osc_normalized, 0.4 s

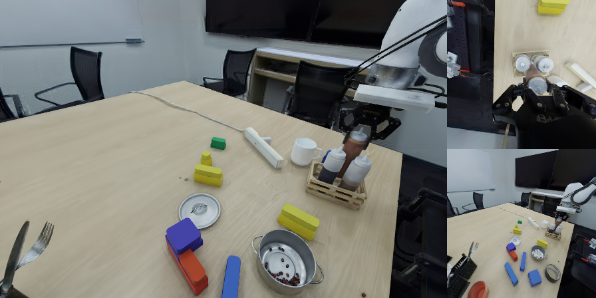R 412 -49 182, -2 1 -100, 98 19 -1, 49. Camera 392 569 469, 54 -62 -57, -73 -68 5

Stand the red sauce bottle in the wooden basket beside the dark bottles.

[0.002, -0.010, -0.164, 0.000, 0.000, 0.000, 0.78]
